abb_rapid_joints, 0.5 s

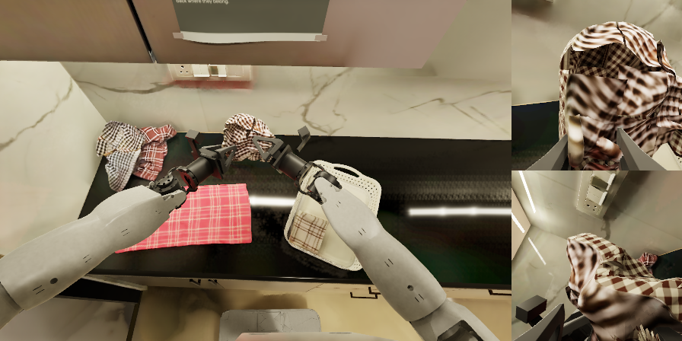R joints -6 -20 32 96 -86 -15 7, 581 49 292, 66 75 1, 30 -25 -92, 55. L joints 23 56 -59 -101 77 -9 4, 583 138 264, 74 -65 -18, -54 -73 42, 34. Torso joints -63. Base. Head 0 60. Camera 163 61 869, 50 0 -87, -1 -100 -1
T_ROB_R: MoveAbsJ [-5.5,-19.8,31.7,96.4,-85.6,-15.4,6.8], vmax, fine, tool0;
T_ROB_R: g_MoveTo 54.9;
T_ROB_L: MoveAbsJ [23.1,55.9,-58.7,-101.0,76.9,-9.1,3.6], vmax, fine, tool0;
T_ROB_L: g_MoveTo 34.5;
Set_torso [-63.1];
Set_base [0.0,0.0,0.0];
Set_head [0.0,60.4];

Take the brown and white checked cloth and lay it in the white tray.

T_ROB_R: MoveAbsJ [-5.5,-19.7,31.8,96.8,-85.8,-15.7,5.8], vmax, fine, tool0;
T_ROB_R: g_MoveTo 0.0;
T_ROB_L: MoveAbsJ [23.1,56.0,-58.7,-101.0,76.8,-9.2,4.0], vmax, fine, tool0;
T_ROB_L: g_MoveTo 0.0;
Set_base [0.0,0.1,0.0];
